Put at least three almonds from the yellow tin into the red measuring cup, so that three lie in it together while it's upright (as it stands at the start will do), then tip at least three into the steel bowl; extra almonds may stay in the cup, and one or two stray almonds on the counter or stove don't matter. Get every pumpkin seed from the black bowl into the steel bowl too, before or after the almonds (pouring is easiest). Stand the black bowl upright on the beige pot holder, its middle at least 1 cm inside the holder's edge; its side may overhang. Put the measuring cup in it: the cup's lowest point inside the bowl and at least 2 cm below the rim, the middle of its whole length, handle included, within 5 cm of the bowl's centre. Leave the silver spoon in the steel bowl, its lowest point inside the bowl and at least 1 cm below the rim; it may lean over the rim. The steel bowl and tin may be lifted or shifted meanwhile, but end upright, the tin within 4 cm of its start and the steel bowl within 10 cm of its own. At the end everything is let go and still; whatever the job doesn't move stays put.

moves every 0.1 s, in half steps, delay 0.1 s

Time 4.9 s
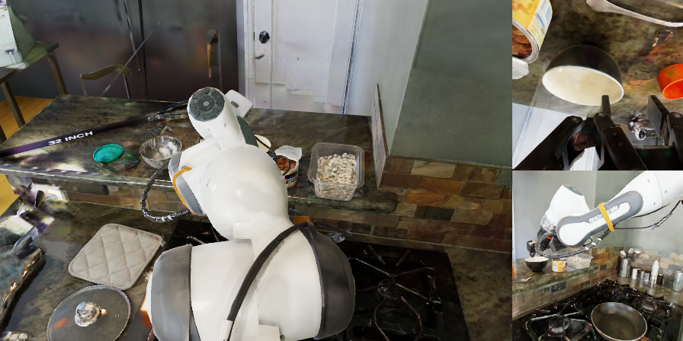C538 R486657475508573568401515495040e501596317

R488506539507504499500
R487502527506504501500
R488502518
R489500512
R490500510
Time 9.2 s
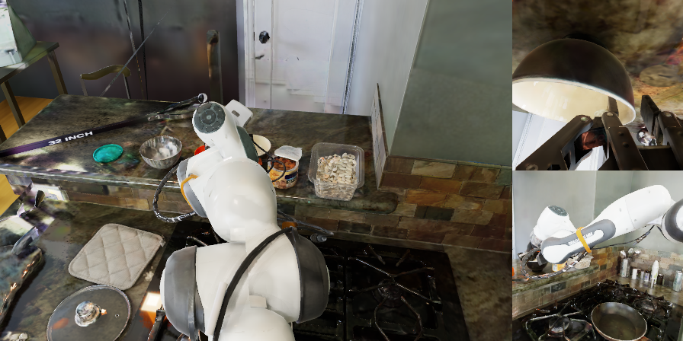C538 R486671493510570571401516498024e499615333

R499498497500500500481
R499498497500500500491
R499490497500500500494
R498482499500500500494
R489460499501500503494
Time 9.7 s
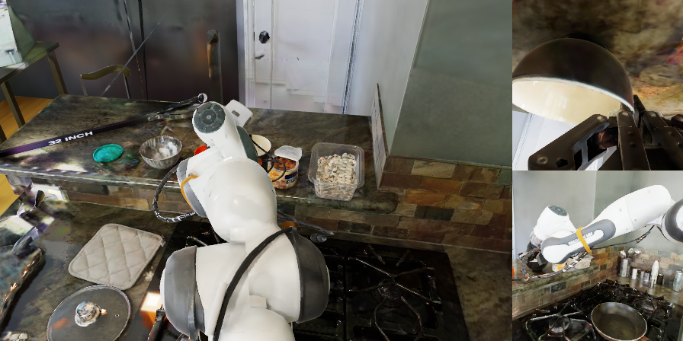C538 R486671493510570571401516498006e499614333

R479438500503500504494
R456412501508502507494
R439396498511502509494
R420390497515504510494
R405392493516508513494
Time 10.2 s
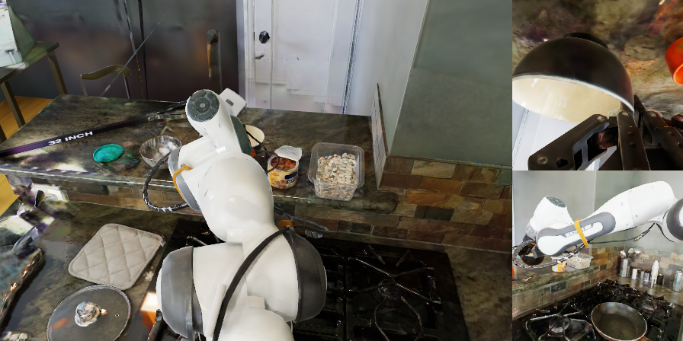C538 R481662494507568573401513498006e498614333

R395406492515510515494
R392418493516510516494
R387432494516510516494
R385440498518512517494
R385448501519512515494
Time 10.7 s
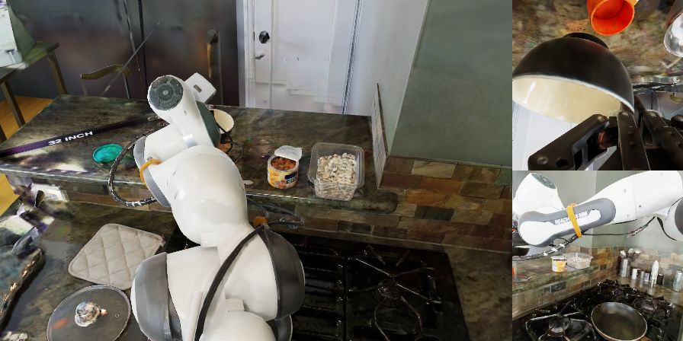C538 R460648493501563578400503499006e491613331

R387454506520510513494
R389470510520510513494
R391484511522510514494
R404496513522510514494
R414502514520508513494
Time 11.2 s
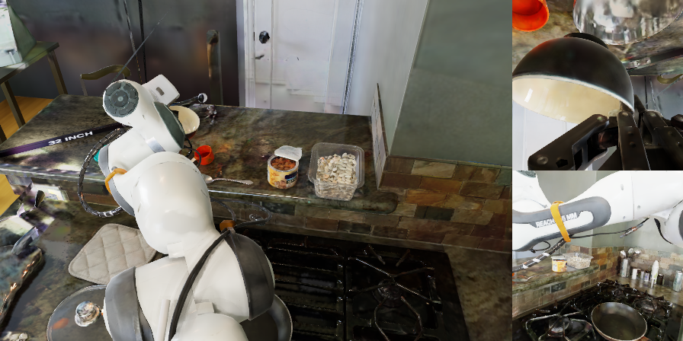C538 R435644491498557582400491503006e481617331

R432502515521506512494
R446498516519504511494
R460492514518504508494
R470486513517504507494
R483478511516504504494
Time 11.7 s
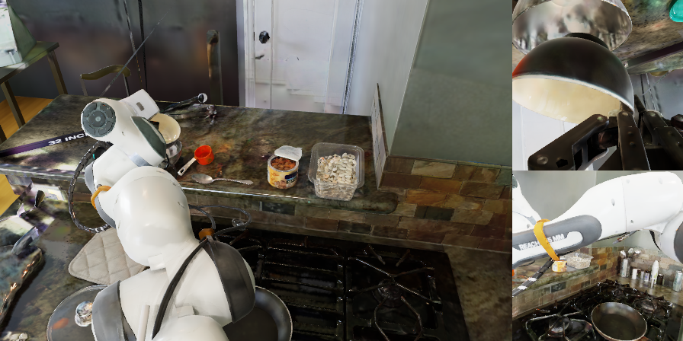C538 R422650492496553585401485505006e475624333

R490474510514504503494
R495472509512502502494
R498472508511502501494
R499472506511502501494
R499474506511502501494
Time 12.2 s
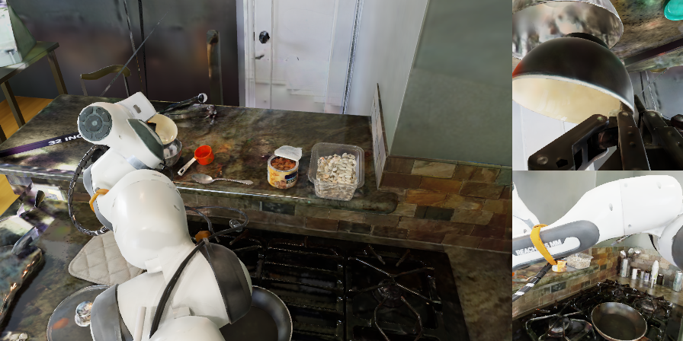C538 R421650492496552586402483505006e474626333

R499480506509502500494
R498488504506502501494
R497496501
hold
hold
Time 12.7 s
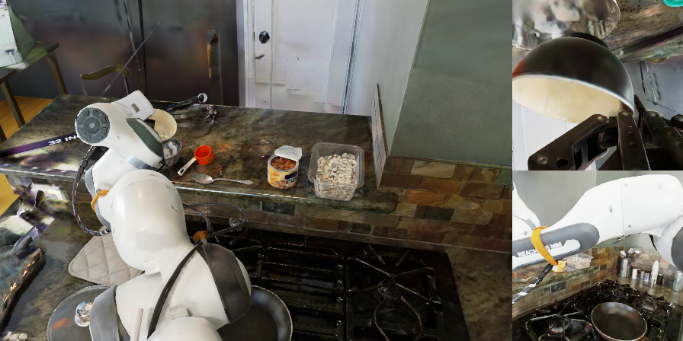C538 R420647493496548588402483505006e474626333

hold
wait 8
R502498501501502507494
R504498502501504514494
R509494505501512530494
R513496505502516547494
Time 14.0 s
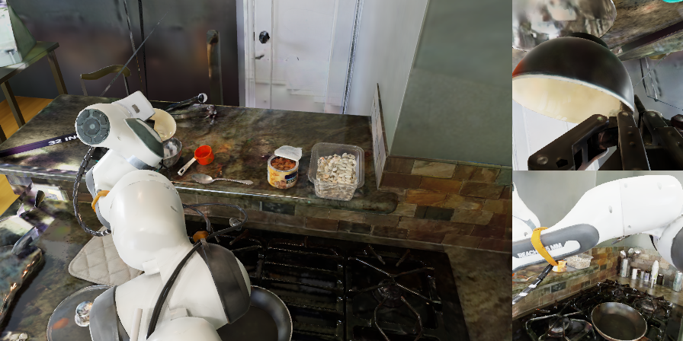C538 R420646494496546588403478507006e474626333

R518496508500522562494
R524498506499524572494
R527500506499526577494
R530500503498526581494
R532502500497524580494
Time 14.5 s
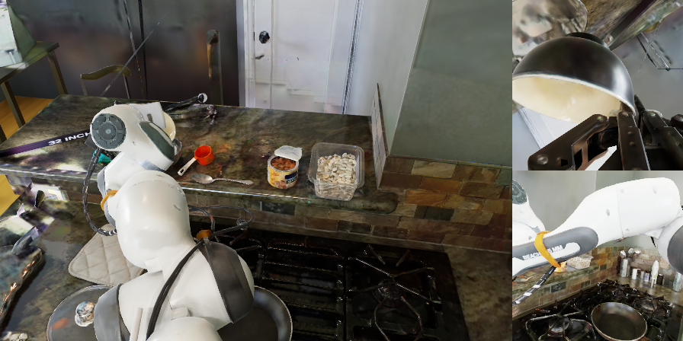C538 R423644496491541591421442518006e475626333

R533504498495524579494
R532502495494522577494
R533498493493520574494
R532498492492518569494
R533496491491516566494
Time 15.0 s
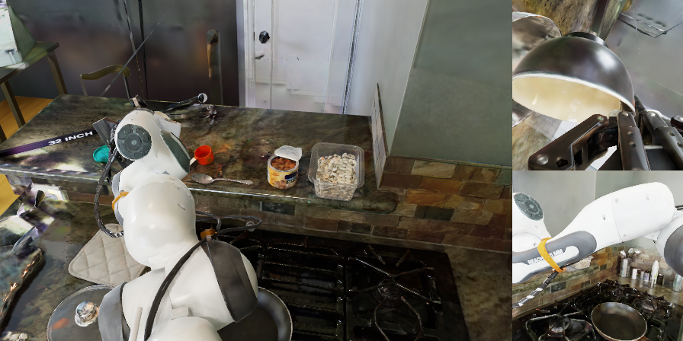C538 R429644497484535593459412526006e476625334

R535496490491516566494
R535498490489516565494
R534500489489514565494
R531502490488512567494
R529504489488512567494
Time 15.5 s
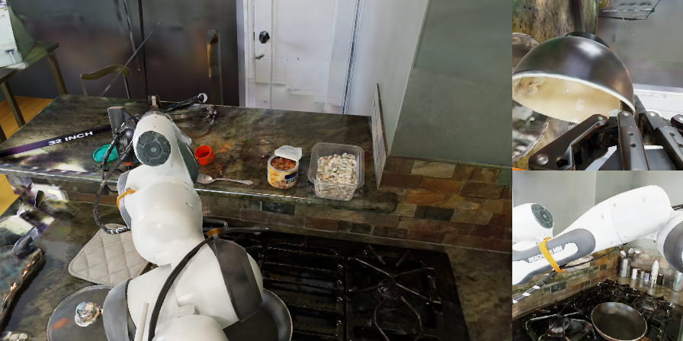C538 R434644498480530593498405530006e478625334

R529506489488512567494
R527508488488512567494
R524510486487510566494
R521512487487510566494
R519512486487508566494
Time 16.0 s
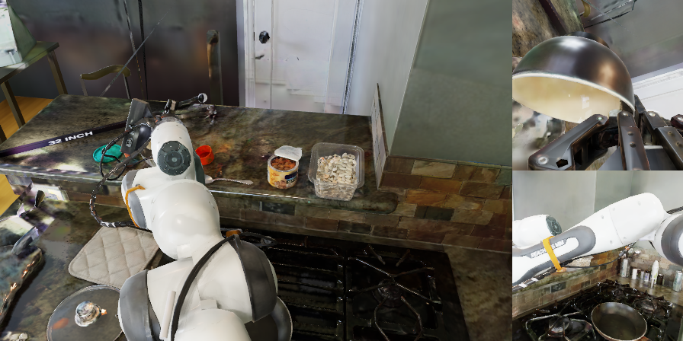C538 R439646498476526594532411533006e483625336

R514512487488508564494
R511514488487506561494
R506512489489506549494
R500512491492504539494
R493508492494502527494
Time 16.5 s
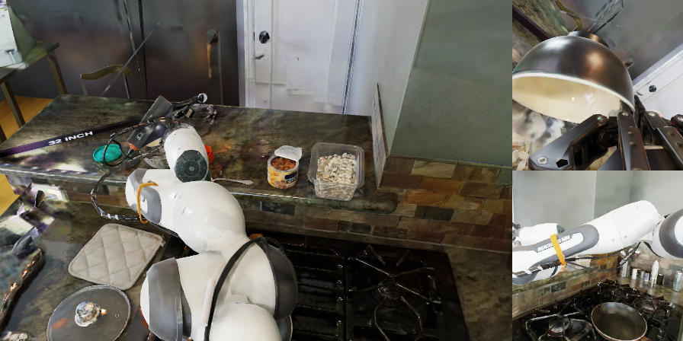C538 R444648498472522593563431535006e490625338

R487506491495502518494
R485502490496500511494
R484500491497500510494
R484500491497500510494
R487500491497500510494
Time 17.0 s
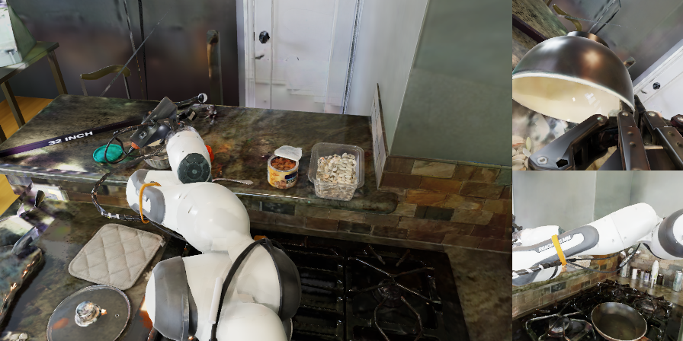C538 R445649498471521593568436535006e492626338

R489500491496500507494
R494500494
R500500496
hold
R502498496
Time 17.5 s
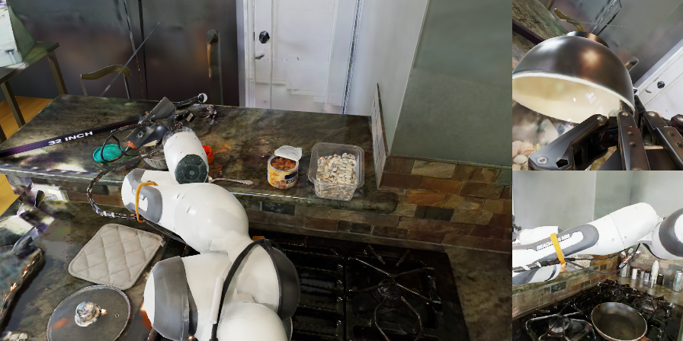C538 R443649497471521593571439536006e491625338

R501496498
R499496497
hold
hold
hold
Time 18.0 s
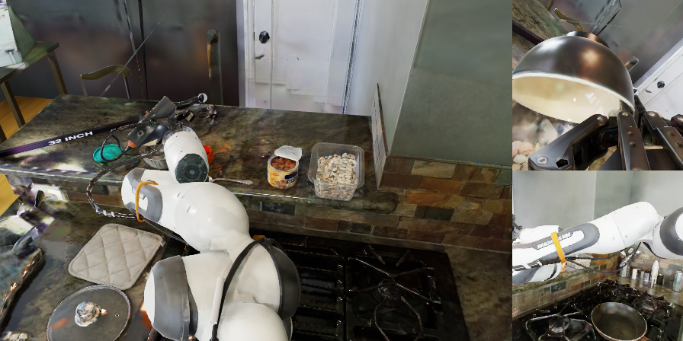C538 R443649497471521593571439536006e491625338

hold
hold
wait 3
R496490498502498492494
R490480492502498485494
R477458483502496471494
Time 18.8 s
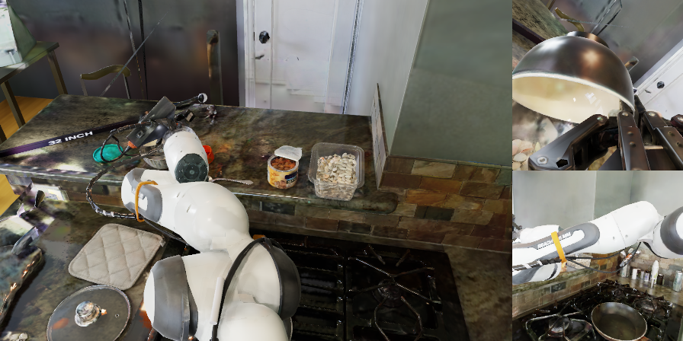C538 R443648497471521593569438536006e491624337

R465438472502494463494
R450414459502492451494
R443400450502490442494
R440396444502488435494
R439400441501486432494
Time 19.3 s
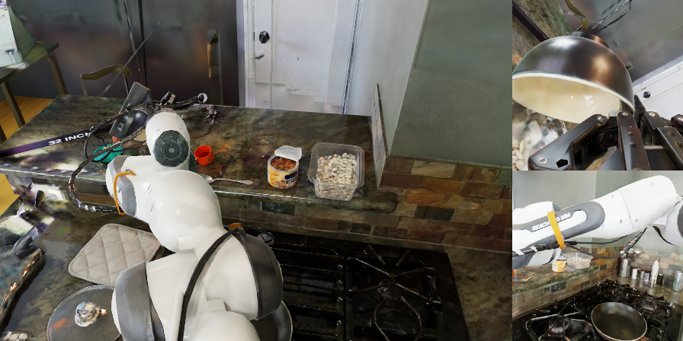C538 R436635492473527592547420537006e483615330

R437422436501486432494
R434440434500484429494
R423470423501482428494
R416490417500480425494
R408508410500478425494
